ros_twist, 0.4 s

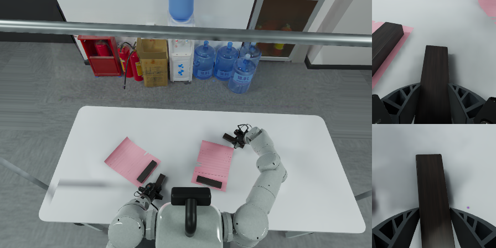R 593 -326 18, 39 30 -87, 78 -61 14, 39. L 277 171 15, 71 -30 -64, -36 -93 4, 36. Camera -117 31 1277, 55 -1 -83, 2 -100 3

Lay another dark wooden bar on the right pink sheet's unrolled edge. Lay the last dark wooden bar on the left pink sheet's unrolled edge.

right_twist: {linear: {x: -0.002, y: 0.007, z: 0.111}, angular: {x: -0.02, y: 0.01, z: 0.05}}
right_gripper: {position: 0.022}
left_twist: {linear: {x: 0.025, y: 0.031, z: 0.155}, angular: {x: -0.02, y: 0.00, z: -0.04}}
left_gripper: {position: 0.022}
